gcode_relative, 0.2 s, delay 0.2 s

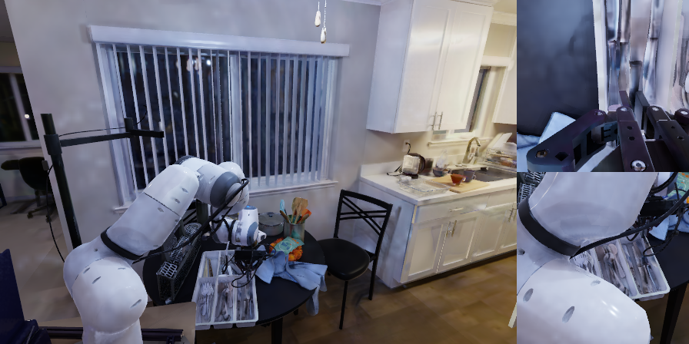R 383 488 118, -1 0 -100, -99 16 1, 11. Camera 238 -502 926, 18 94 -29, 98 -19 0

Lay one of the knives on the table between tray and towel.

G91 G1 X-0.3 Y-0.2 Z0.1 A0.0 B0.0 C0.0 S0.3
